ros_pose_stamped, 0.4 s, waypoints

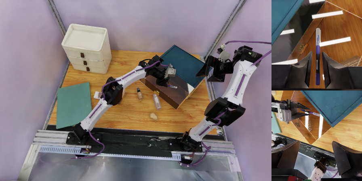R 313 -359 302, 45 45 -77, 6 -88 -48, 85. L 378 -203 110, -15 -85 -51, -98 18 -1, 23. Camera -182 6 949, 51 1 -86, 5 -100 3
right_pose: {position: {x: 0.3131, y: -0.3594, z: 0.3017}, orientation: {x: -0.941, y: 0.030, z: -0.231, w: 0.246}}
right_gripper: {position: 0.0850}
left_pose: {position: {x: 0.3780, y: -0.2032, z: 0.1095}, orientation: {x: 0.555, y: -0.668, z: 0.322, w: 0.377}}
left_gripper: {position: 0.0227}

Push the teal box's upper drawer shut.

right_pose: {position: {x: 0.3131, y: -0.3594, z: 0.3017}, orientation: {x: -0.941, y: 0.030, z: -0.230, w: 0.246}}
right_gripper: {position: 0.0851}
left_pose: {position: {x: 0.3786, y: -0.2015, z: 0.1966}, orientation: {x: 0.518, y: -0.669, z: 0.390, w: 0.364}}
left_gripper: {position: 0.0232}
